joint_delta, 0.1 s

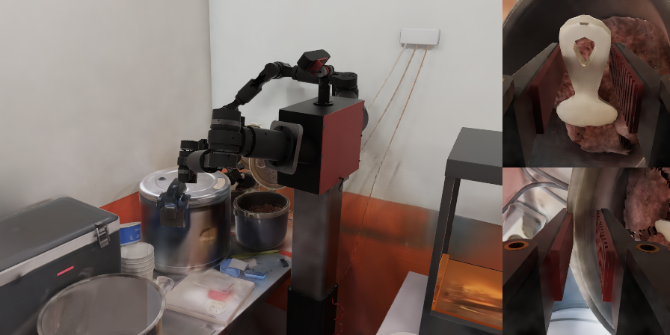R joints 4 68 111 45 -7 36 72, 654 -241 199, 20 4 -98, -88 -44 -19, 15. L joints 10 98 0 -47 -72 20 32, 496 -265 221, 24 -71 -66, -78 26 -56, 33. Camera -763 1386 1045, 55 -76 -34, -81 -59 0

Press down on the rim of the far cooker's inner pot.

R500500500500500500500496 L504486500474542506460467
